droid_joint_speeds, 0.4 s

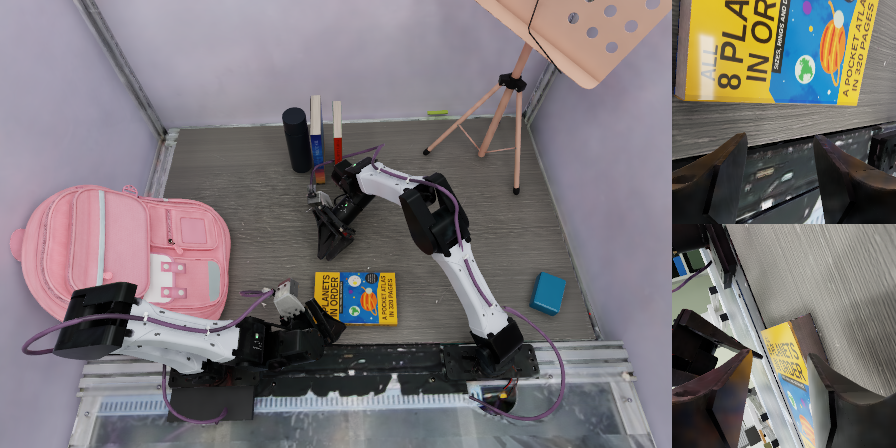R joints 34 143 111 -62 -61 -6, 266 56 52, -53 70 -48, 29 -38 -88, 41. L joints -91 64 19 -8 -39 -99, 76 43 57, 62 -47 -62, 11 -73 67, 45. Camera -188 6 964, 51 2 -86, -2 -100 -4

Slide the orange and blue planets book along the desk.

[0.00, 0.00, -0.01, 0.00, 0.00, 0.00, 0.50, 0.00, 0.00, 0.00, 0.00, 0.00, 0.00, 0.49]
